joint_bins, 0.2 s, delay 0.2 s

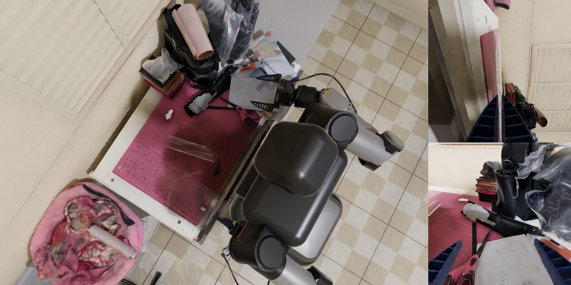R joints 58 -18 -24 -135 61 -36 2, 244 -313 125, 93 27 -26, 28 -96 1, 102. L joints 64 16 -19 -99 3 -60 4, 112 226 25, 100 -3 -3, 3 0 100, 3. Camera 182 133 1205, 9 -15 -99, -85 -52 0

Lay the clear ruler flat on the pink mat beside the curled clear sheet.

128 128 128 128 128 128 128 255 119 128 121 140 138 123 139 0
